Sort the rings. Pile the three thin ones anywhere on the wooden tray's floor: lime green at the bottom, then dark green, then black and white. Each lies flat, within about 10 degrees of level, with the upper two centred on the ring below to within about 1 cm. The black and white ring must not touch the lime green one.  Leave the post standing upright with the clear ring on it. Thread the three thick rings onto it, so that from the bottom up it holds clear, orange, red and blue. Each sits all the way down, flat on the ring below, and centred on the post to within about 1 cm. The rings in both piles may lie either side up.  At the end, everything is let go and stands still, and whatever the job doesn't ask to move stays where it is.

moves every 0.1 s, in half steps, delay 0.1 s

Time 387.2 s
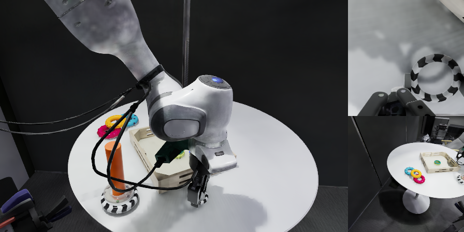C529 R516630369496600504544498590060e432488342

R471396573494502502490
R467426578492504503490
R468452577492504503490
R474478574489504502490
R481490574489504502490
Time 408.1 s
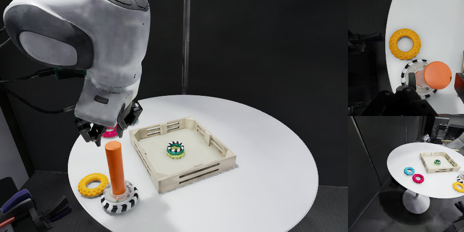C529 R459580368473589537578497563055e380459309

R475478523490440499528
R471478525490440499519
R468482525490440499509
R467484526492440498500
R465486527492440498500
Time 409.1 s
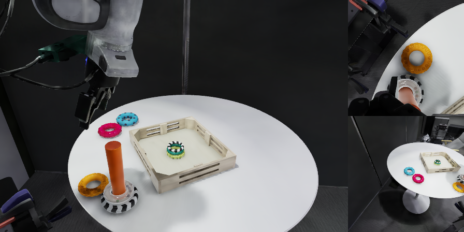C529 R445576382465593507511497599088e381459314

R461500532492442495500
R461504532492442495500
R462514529494442494500
R466522529496440493500
R474536526496440493500
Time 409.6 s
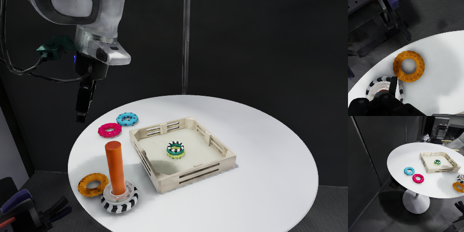C529 R436578388468595495478498598088e381459316

R482546523497442492500
R489558516498442494500
R495566510497442495500
R500570500498442497500
R504572495498442497500
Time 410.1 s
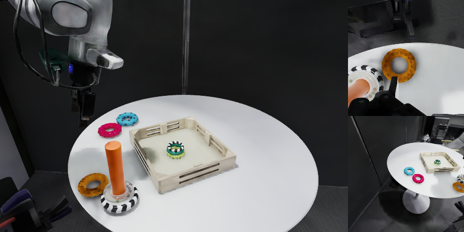C529 R431588392476596484442499581088e385460322

R507570493498442497500
R508568490498442497500
R511566491498440497500
R511566491498440497500
R511564491498440497500
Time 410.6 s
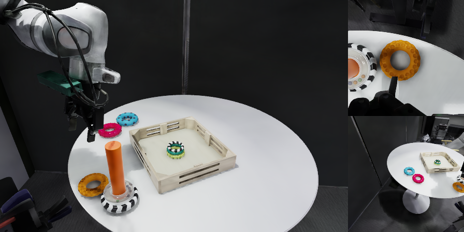C529 R431600391482596477419499558088e390462328

R511562491498442497500
R511560491498442497500
R509558492498442497500
R509556492498440497500
R510554494498440497500
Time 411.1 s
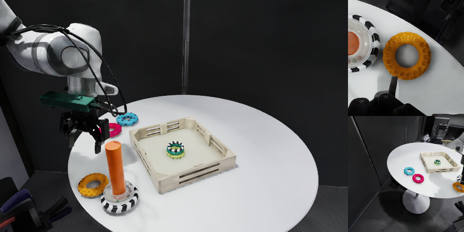C529 R432611390492596472403499525088e395464334

R510552494499440498500
R510550494499442498500
R510546494499442498500
R511542495499442498500
R510528496501458497500
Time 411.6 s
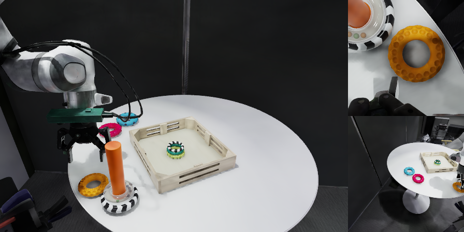C529 R433621388504596471401499485088e399467339

R510524496501458497500
R511522498500458496500
R512518497500462496500
R511518495499462498500
R512518497499460498500
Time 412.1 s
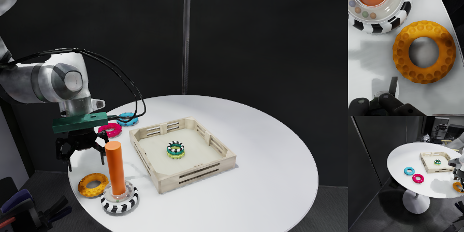C529 R433626388510596473408499462088e401468341

R514516496501462497500
R514516496501470497500
R513516494501478497500
R511512495500486496500
R512508497500490496500
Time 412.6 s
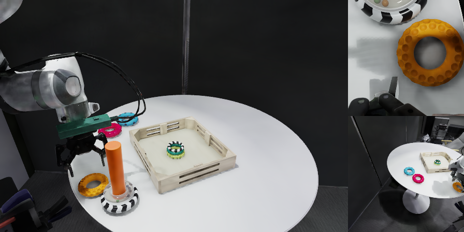C529 R433629388514596476415499447088e402469342

R511504498500494496500
R512500500
R512500500
R512500500
R509500499
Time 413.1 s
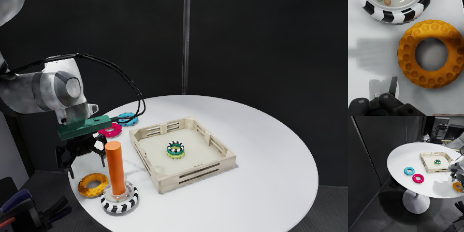C529 R434629388516596476417499445088e402470342

R506500501
hold
hold
hold
hold
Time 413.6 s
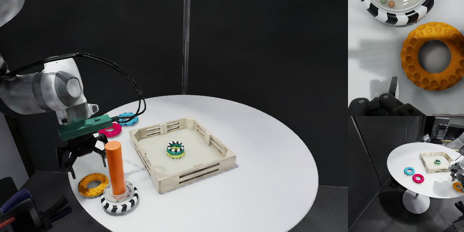C529 R435629388517596476417501444088e402470343

hold
hold
R501512497
R501526494
R501536494
R498542494
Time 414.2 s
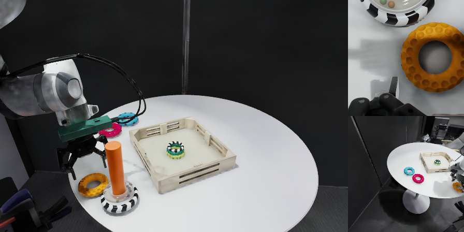C529 R435630387518596476417501444087e403470343

R499532498
R501528502
R503522505
R504516507
R507512503
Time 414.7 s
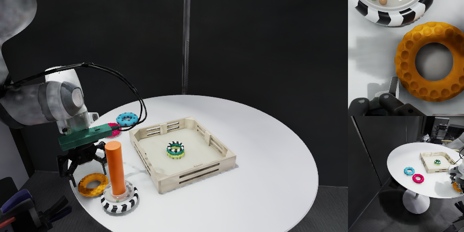C529 R435636386517596476417501445087e406473347

R509508499
R511506495
R512504492
R509502492
R507502493
